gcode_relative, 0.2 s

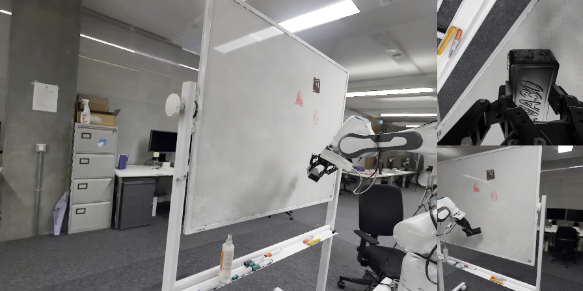R 449 -47 433, 57 -15 -81, 70 61 38, 44. Camera -123 1055 577, 78 -63 -5, -62 -78 12

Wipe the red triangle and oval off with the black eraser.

G91 G1 X5.0 Y8.5 Z58.7 A4.3 B-7.4 C-5.5 S4.8
